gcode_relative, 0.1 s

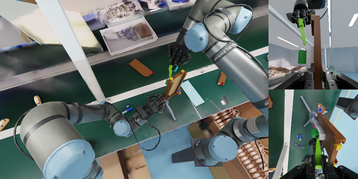R 347 -137 425, -36 29 -89, -81 -56 15, 17. L 268 -124 267, 52 -74 42, -82 -57 1, 18. Camera -80 39 1008, 46 1 -89, -1 -100 -2

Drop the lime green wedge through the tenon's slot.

T1 G91 G1 X-0.1 Y0.0 Z-0.9 A0.0 B0.0 C0.0 S0.0
T2 G91 G1 X0.0 Y0.0 Z0.0 A0.0 B0.0 C0.0 S0.2
